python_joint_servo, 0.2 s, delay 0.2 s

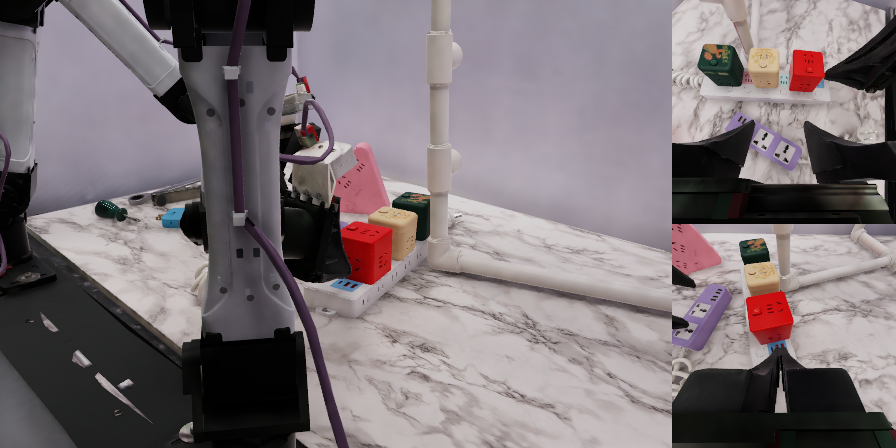R joints 55 85 19 38 51 21, 269 -122 66, 95 2 -31, 3 -100 1, 0. L joints -26 101 52 16 44 20, 342 26 94, 24 -88 -40, -96 -29 6, 78. Camera -208 -612 369, 65 68 -34, 73 -69 0
right.servo_j([0.967, 1.481, 0.327, 0.669, 0.891, 0.371])
right.gripper.move(0.000)
left.servo_j([-0.454, 1.765, 0.910, 0.279, 0.768, 0.352])
left.gripper.move(0.078)

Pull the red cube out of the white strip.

left.servo_j([-0.590, 1.748, 0.830, 0.476, 0.633, 0.253])
